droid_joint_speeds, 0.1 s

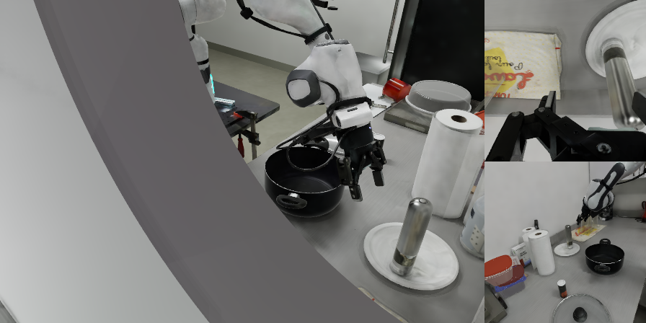R joints -17 41 2 -99 -7 170 -2, 763 -186 227, 47 -11 -88, 13 99 -6, 86. Camera 1006 -903 781, -54 63 -56, 76 65 0

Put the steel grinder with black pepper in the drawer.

[0.23, 0.07, -0.08, 0.10, 0.19, 0.08, 0.04, 0.02]
